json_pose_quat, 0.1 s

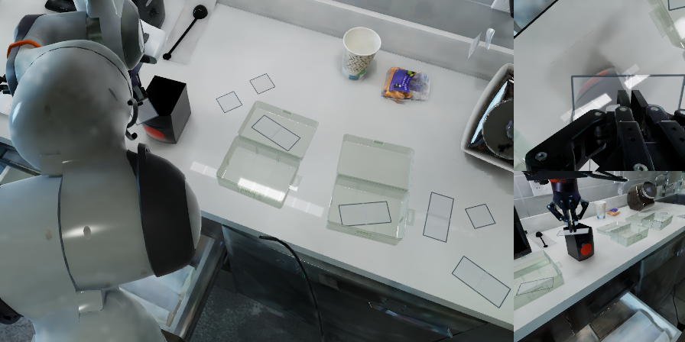R 561 160 142, -1 3 -100, 80 60 1, 6. Camera -1 -151 962, 45 4 -89, 9 -100 0
{"arm": {"position": [0.561, 0.160, 0.142], "rotation": [0.012, -0.449, -0.893, -0.011], "gripper": 0.006}}

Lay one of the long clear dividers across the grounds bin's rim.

{"arm": {"position": [0.557, 0.156, 0.150], "rotation": [0.001, -0.456, -0.890, -0.002], "gripper": 0.000}}
